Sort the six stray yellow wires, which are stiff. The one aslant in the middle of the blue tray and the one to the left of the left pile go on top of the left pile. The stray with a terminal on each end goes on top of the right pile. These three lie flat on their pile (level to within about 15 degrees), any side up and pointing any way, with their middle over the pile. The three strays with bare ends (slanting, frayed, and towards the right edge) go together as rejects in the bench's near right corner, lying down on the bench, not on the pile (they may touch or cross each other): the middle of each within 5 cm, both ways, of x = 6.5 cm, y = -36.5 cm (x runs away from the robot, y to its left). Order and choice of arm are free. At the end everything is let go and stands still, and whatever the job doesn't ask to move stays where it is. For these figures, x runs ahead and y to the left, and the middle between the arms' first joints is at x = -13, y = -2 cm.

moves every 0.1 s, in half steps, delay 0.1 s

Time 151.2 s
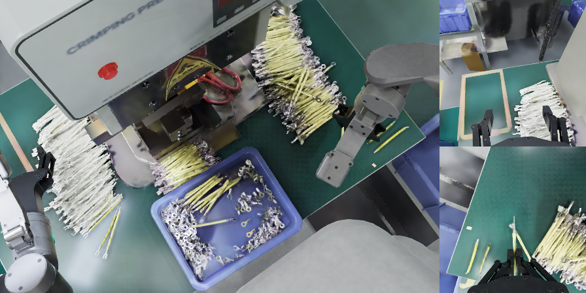C576 R559759317499600500414500551004e629654312 L418731300467555577591497542073e463724181

R541512516500514500497
R530516512501514498497
R524518506501512498497
R520518504500510500497
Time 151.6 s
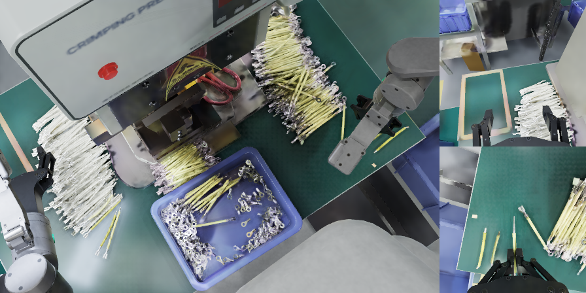C576 R566762321499600501420499561004e634654306 L418731300467555577591497542073e463724181

R519516503498508499497
R515514501498508499497
R512514502500506500497
R515514501499506497497
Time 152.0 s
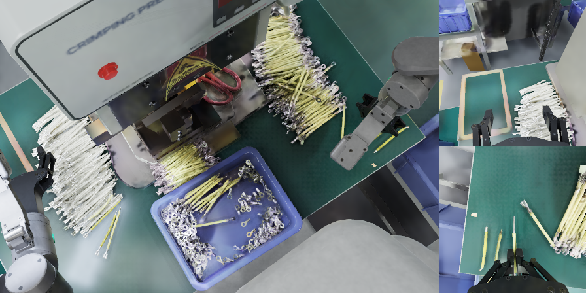C576 R569764322499600501424499565004e635655305 L418731300467555577591497542073e463724181

R515512501499508497497
R511510501
R507506499500500500514
R505506498500500500508
